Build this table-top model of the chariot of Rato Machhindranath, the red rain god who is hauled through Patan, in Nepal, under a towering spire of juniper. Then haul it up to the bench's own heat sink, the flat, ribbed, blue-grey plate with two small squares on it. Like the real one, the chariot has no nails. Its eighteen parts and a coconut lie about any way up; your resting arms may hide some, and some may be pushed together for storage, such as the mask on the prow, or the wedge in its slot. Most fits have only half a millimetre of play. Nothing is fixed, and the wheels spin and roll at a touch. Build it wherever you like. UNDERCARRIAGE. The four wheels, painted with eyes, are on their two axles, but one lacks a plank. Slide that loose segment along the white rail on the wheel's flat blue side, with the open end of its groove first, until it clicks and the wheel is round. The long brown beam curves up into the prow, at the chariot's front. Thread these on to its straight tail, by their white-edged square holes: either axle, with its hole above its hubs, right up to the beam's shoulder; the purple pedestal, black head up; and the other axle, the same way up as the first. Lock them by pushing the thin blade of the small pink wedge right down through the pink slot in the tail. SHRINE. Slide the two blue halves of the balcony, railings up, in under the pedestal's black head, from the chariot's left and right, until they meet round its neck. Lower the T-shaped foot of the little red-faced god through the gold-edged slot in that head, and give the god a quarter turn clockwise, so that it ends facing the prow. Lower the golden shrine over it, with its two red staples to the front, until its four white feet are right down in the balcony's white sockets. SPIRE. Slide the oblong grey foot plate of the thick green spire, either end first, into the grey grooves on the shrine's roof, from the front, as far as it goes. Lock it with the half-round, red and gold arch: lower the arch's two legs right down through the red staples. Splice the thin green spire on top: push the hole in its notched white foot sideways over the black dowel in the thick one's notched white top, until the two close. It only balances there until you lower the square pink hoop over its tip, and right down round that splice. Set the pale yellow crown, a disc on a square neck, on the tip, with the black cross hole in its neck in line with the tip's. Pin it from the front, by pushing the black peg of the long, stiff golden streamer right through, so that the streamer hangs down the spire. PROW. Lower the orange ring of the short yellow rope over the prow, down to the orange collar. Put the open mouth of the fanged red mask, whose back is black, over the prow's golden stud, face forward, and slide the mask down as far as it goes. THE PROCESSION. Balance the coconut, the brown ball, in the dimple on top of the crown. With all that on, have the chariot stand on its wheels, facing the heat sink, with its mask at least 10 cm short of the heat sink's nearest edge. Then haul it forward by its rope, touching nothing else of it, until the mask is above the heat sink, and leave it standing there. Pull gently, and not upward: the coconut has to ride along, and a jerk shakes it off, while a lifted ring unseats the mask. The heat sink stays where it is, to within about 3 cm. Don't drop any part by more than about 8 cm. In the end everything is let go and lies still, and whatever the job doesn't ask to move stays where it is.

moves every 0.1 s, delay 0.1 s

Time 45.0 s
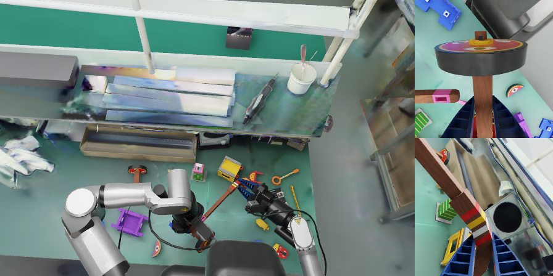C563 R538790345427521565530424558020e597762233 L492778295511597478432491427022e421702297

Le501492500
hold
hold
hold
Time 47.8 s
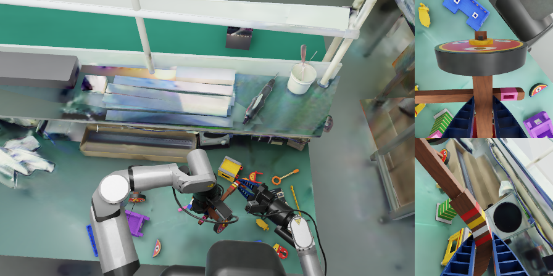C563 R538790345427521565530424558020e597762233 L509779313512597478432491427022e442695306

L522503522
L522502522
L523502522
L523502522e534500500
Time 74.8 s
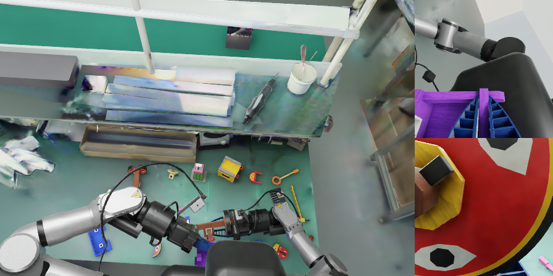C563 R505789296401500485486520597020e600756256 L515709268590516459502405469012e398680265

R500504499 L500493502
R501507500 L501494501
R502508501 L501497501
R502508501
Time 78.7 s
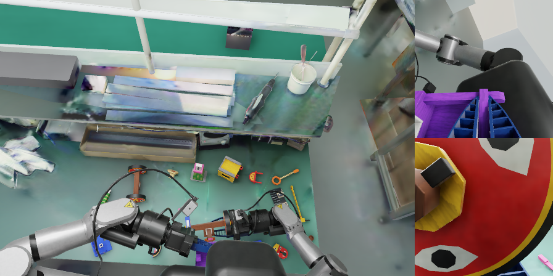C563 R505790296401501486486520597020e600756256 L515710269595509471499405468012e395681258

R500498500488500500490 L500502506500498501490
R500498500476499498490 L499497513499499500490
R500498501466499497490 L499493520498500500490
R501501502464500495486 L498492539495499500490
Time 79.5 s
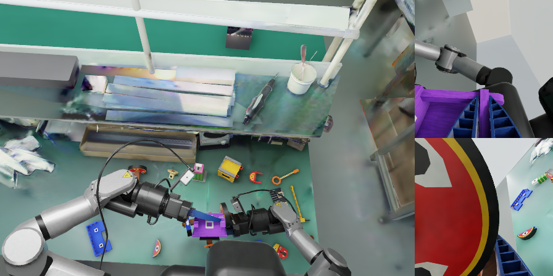C563 R504785295401495484486579559026e601754260 L513703292596503471498402481013e400682270

R504513504498502496490 L495499567486497500490e519519535
R504515504500502495485 L495501567483496500490e520524533
R504516503500502495487 L495502567481496499490
R504516503500502495487 L495510558477496499490
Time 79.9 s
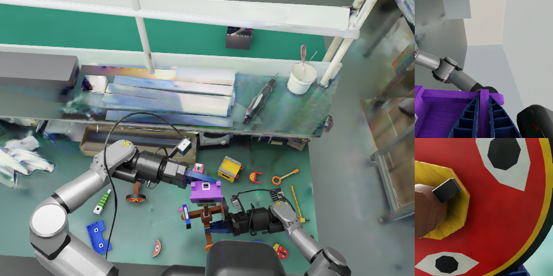C563 R504783295402493484485582556022e601754260 L510702318597496474497400504013e407688284

R504517503500502495487 L494516549475496499490
R503512502500501496490 L495519530480496499490
R502507501e504496503 L497516516487497499490e502519504
R501504501 L498509506493499500490e499512500
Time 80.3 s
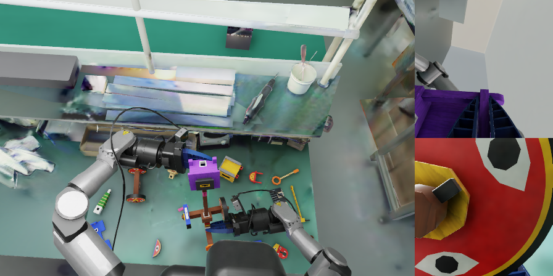C563 R505787296401497485489582556022e601753260 L508707334597487481494406534013e414696292

R500502500 L499503504
L499501502
hold
hold
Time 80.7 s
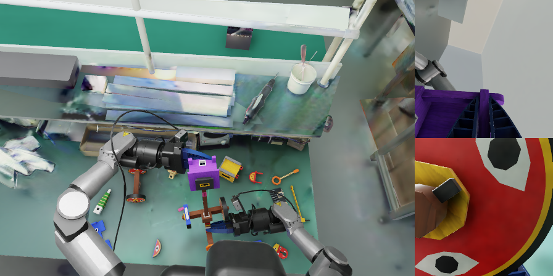C563 R505787296401498485490582556022e602753261 L508709335597486482494408538013e414698292

hold
hold
hold
hold
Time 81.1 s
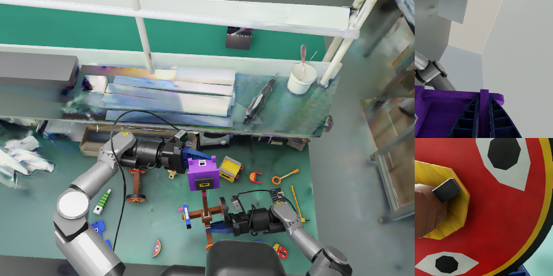C563 R505787296401498485490582556022e602753261 L507709335597486482494408538013e414698291

L499501498497497501490
L498502496494494502490
L497501494492493502490
L497502494492493502490
L498501496495497501490
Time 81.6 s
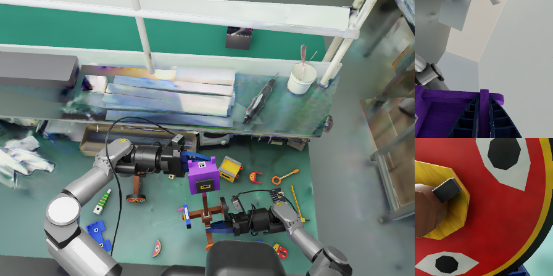C563 R505787296401498485490582556022e602753261 L507709334599487491492411544013e409696287

L499501498
hold
hold
hold
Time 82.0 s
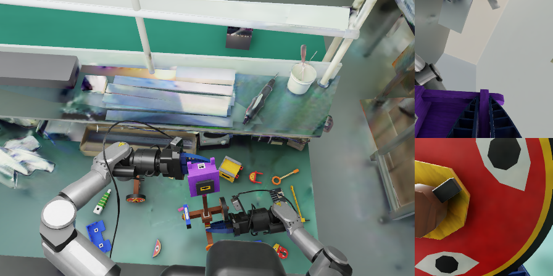C563 R505787296401498485490582556022e602753261 L506710333599488493492412546013e407695285

L500502499
L500503499
L500506498
L501507497
L501508496
L501509497
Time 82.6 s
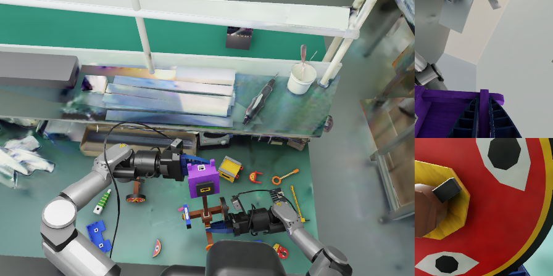C563 R505787296401498485490582556022e602753261 L507712332599488493492412546013e407696285

L501507498
L501505498499500500490
L500503499
L500501499
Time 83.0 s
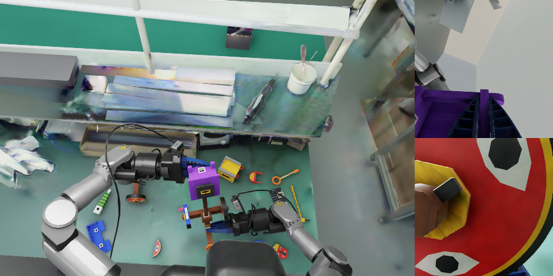C563 R505787296401498485490582556022e602753261 L507714332599488493492412547013e407697285

hold
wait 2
L500505498
L501510496
L501518493
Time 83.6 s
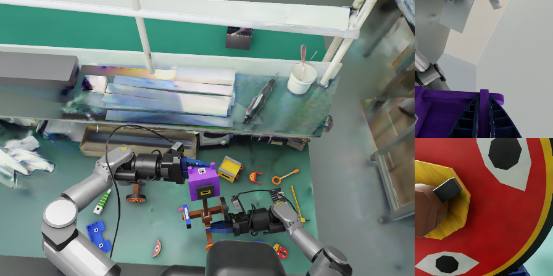C563 R505787296401498485490582556022e602753261 L507716331599488493492412547013e407698285

L502522491
L502525491
L502525491
L501521492
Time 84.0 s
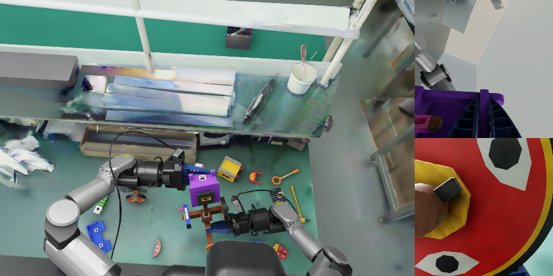C563 R505787296401498485490582556021e602753261 L508724328599487493492412547013e407701286

L501518493
L501514494
L501512494e498510498
L501511495e498510498
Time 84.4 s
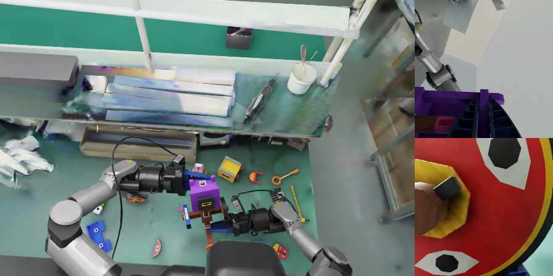C563 R505787296401498485490582556022e602753261 L508730326599488494492412547013e407704286

L502510495
L502508496
L501506497
L501504498
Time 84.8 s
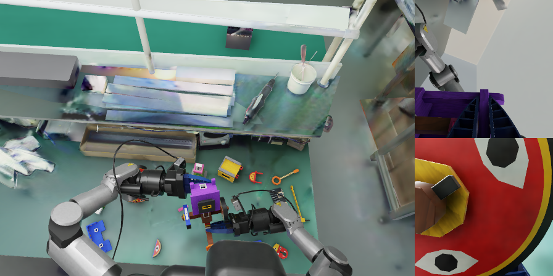C563 R505788296401498485490582556022e602753261 L508733324599487494492412547013e407707285

L501503498
L500503498
L500503498
L501503498
L501503498
L500502498
L500502498
L500502498
L500502499
L500502499
L500502499
L500502498
L500500499501499500490
L499498500
L499497501
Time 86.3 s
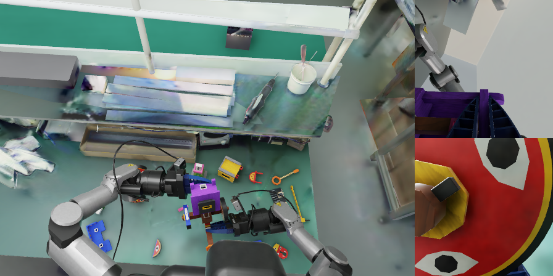C563 R505788296401498485490582556022e602753261 L508734324599487494491412546013e407707285

L498496502501499500490
L499496501
L499497501
L500498501
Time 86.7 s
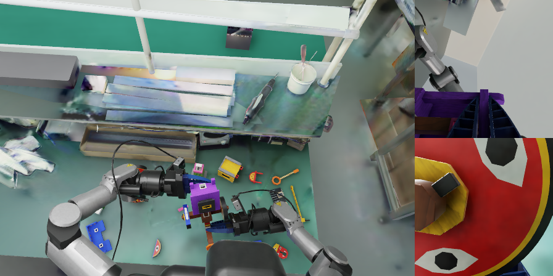C563 R505787296401497485489582556022e602753261 L508733324599488495491411545013e406707284

L500498500
L500498500
L500498501
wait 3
L500499500500500499514
L500499500500500499505
hold
hold
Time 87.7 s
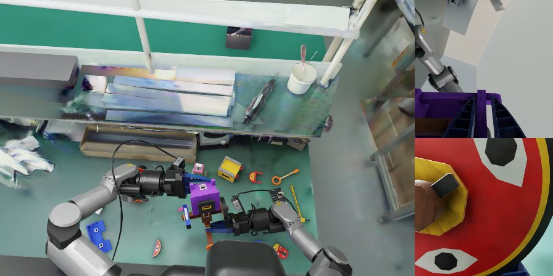C563 R505787296401498485489582556022e602753261 L508733324599487495491411545019e406707284

hold
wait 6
L500501501
L500502501
L500504501
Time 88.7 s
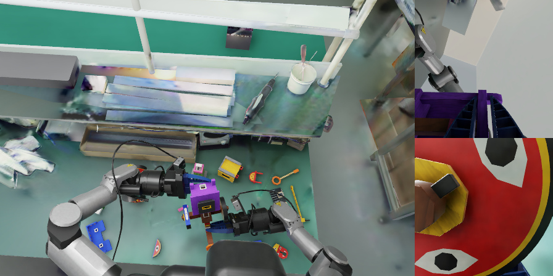C563 R505787296401498485490582556022e602753261 L508733324599487495490411545018e406707284

L500506500
L500507499
L500507498
L500506498
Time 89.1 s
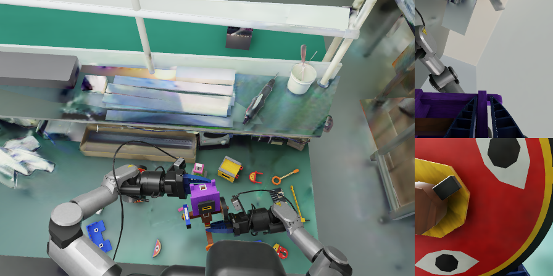C563 R505787296401498485490582556022e602753261 L508734324599486495490411545018e407708285

L500505498
L500504498
L500503499
L500502499
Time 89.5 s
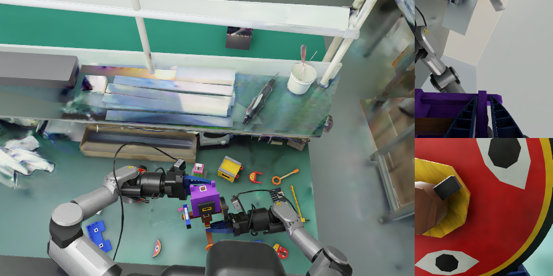C563 R505787296401498485490582556021e602753261 L508735324599486495490411545017e407709285

L500502499
L500502499
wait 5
L500504499
L500507497
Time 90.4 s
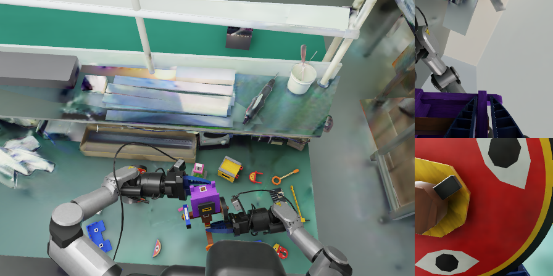C563 R505787296401498485490582556021e602753261 L508736324599487495490411545017e407709285

L501512495
L501515494
L501515495
L500513496
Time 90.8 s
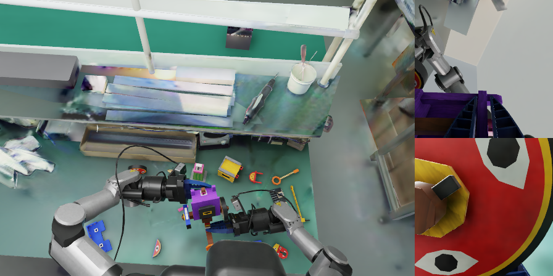C563 R505787296401498485489582556021e602753261 L509741321599487495490411545017e407711285

L500510497
L500510497
L500509497
L500509497
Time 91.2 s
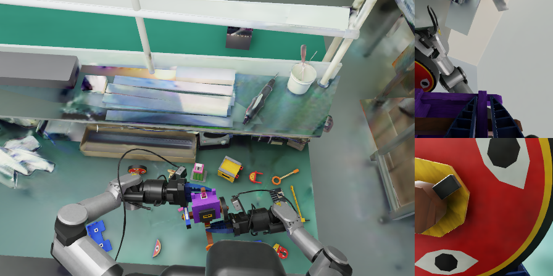C563 R505787296401498485490582556021e602753261 L509745320599487495490411545017e408714285

L500507498
L500505498
L500503499
hold
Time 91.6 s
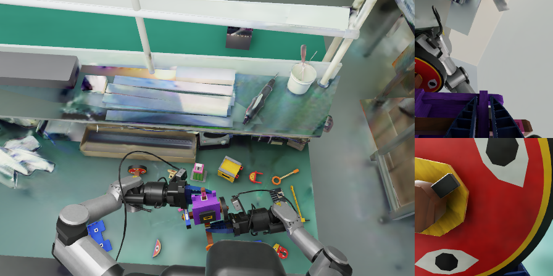C563 R505787296401498485490582556021e602753261 L509748319599487495490411545017e408715285

hold
hold
L500500501500499501514
L500500501500499501514
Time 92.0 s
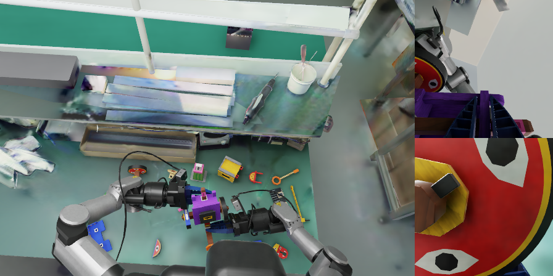C563 R505787296401498485490582556021e602753261 L509748319599487495490411545019e408716285

L499499500500500500509
hold
hold
hold
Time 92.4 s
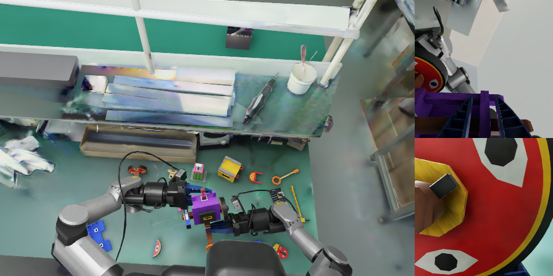C563 R505787296401498485490582556021e602753261 L509748319599487495490411545030e408715284

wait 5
L495501502
L491502504
L481504507499499501500
L473506510499498501500
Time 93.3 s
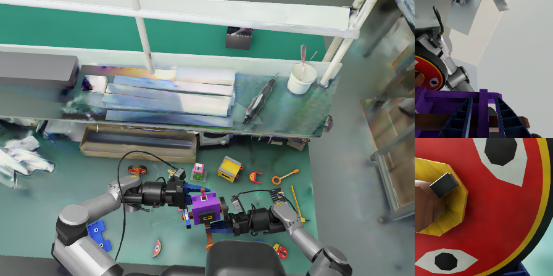C563 R505787296401498485490582556021e602753261 L506748320599487495490412546030e407715283

L466508514493491500500
L463509516487485499500
L459514516480478498500
L458517516476474497500
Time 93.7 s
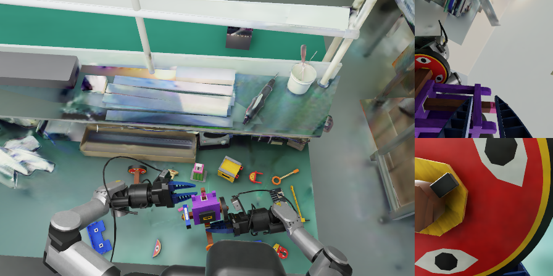C563 R505787296401498485490582556021e602753261 L493750325598485512481418555030e402714278

L457522514474472497500e477495462
L457525515473472498500e481493464
L456528515473472497500
L456531514474472497500
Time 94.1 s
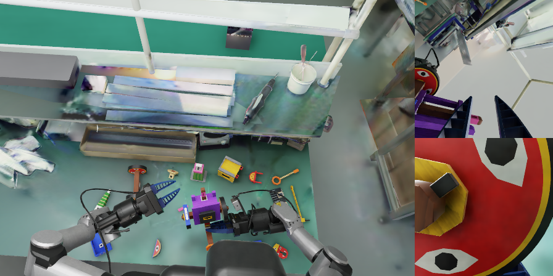C563 R505787296401498485490582556021e602753261 L476759332584493554452444567030e394711264

L457537513474472497500
L457540514474473497500
L458544513474473497500
L458546513475472498500
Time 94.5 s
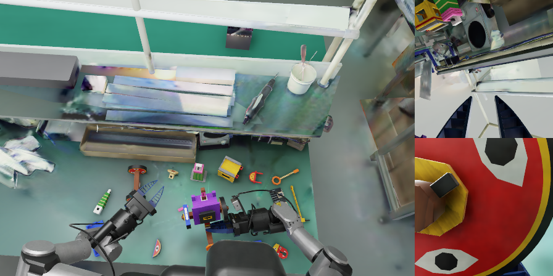C563 R505787296401498485490582556021e602753261 L458774338556515581424472558030e392709258

L459550513475473497500
L461552513475474496500
L462554513476474497500e504517504
L463553514477475497500e506520508
